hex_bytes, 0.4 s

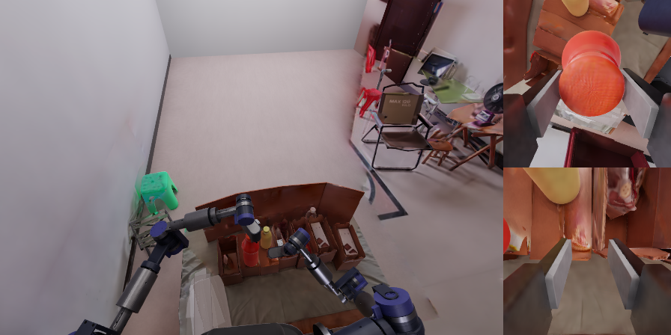R 126 1209 505, -6 94 35, 98 0 18, 30. L -29 1017 505, 5 100 2, 58 -1 -81, 45. Camera 1464, -1 73 69, 100 2 0

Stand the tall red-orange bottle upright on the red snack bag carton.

800800800800800800B2C95B41089480F82880AFFF
